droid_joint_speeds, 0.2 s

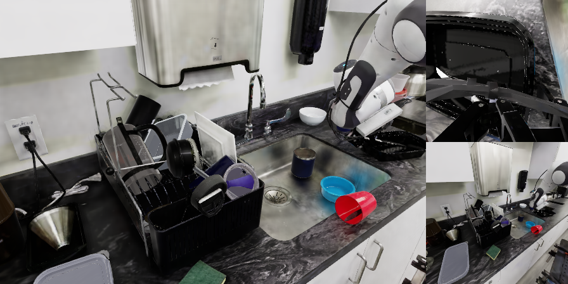R joints -8 50 -35 -100 -8 147 1, 482 -497 188, -23 -45 -86, 41 76 -50, 37. Camera 184 516 690, 66 -58 -48, -67 -75 -1

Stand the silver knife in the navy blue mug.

[-0.04, -0.27, 0.09, -0.03, -0.02, -0.14, -0.60, 0.57]
